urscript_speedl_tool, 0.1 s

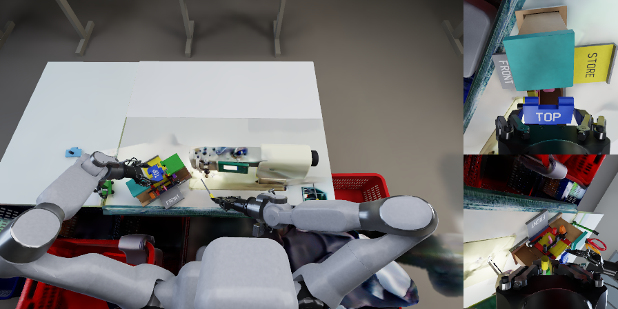R -92 974 274, -77 54 34, -63 -67 -39, 12. L -365 1023 399, 44 86 25, -49 0 87, 78. Camera 1171, -2 90 44, 100 2 0

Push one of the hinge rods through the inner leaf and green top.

speedl(in_tool([-0.008, 0.141, 0.218, -0.16, 0.04, 0.02]), a=5) # right
rq_move(255) # right
speedl(in_tool([0.000, 0.000, 0.000, 0.00, 0.00, 0.00]), a=5) # left
rq_move(148) # left
